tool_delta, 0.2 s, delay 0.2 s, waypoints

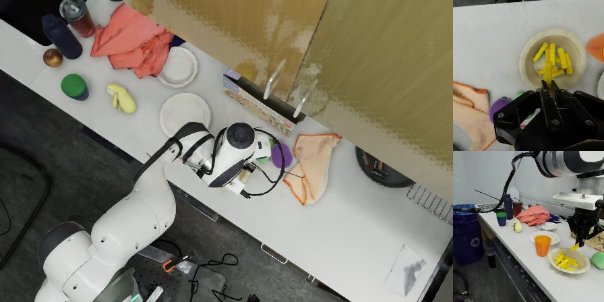R 32 1346 242, 0 100 -1, -80 0 60, 11. Camera 1460, 0 98 20, 100 0 0

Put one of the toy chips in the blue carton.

R494502495502500500489
